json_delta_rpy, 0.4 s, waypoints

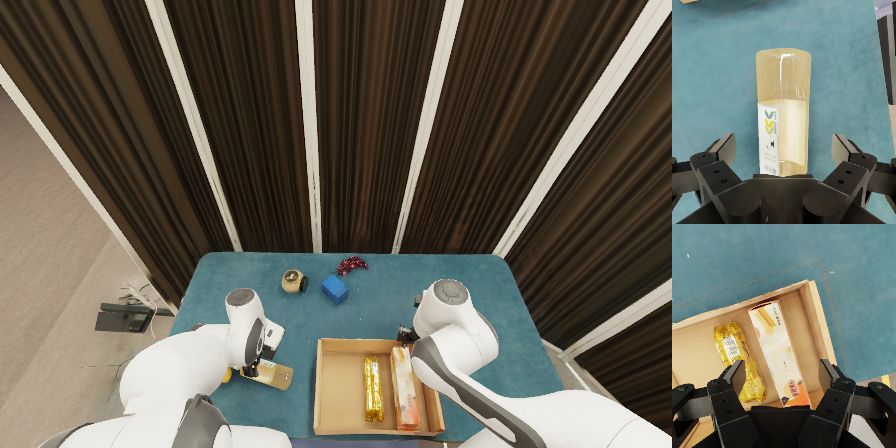R 293 -183 237, 2 1 -100, -24 -97 -1, 66. L 267 288 116, -14 -2 -99, -97 22 13, 85. Camera -52 29 1120, 68 5 -73, 7 -100 0

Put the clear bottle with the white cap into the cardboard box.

{"right": {"position": {"x": 49.6, "y": -119.7, "z": 27.0}, "rotation": {"roll": -0.4, "pitch": 1.0, "yaw": -10.3}, "grip": 0.78}, "left": {"position": {"x": 0.1, "y": 0.0, "z": 0.1}, "rotation": {"roll": 0.0, "pitch": 0.1, "yaw": 0.0}}}
